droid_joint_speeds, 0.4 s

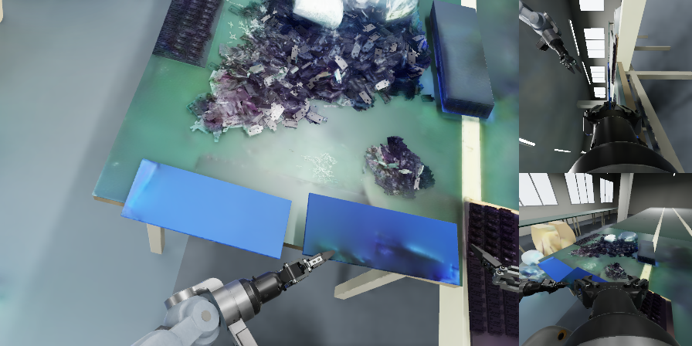R joints -25 -33 -64 138 70 22 9, 304 -345 227, 79 22 -57, 27 -96 1, 103. L joints 56 -56 29 -86 75 -14 -31, 321 -112 54, 39 -92 0, 0 -1 -100, 7. Camera 149 198 853, 39 -21 -90, -8 -98 19

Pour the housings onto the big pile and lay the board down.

[0.00, 0.00, 0.00, 0.00, 0.00, 0.00, 0.00, 0.00, -0.03, -0.09, 0.05, 0.22, 0.09, -0.01, -0.16, 1.00]
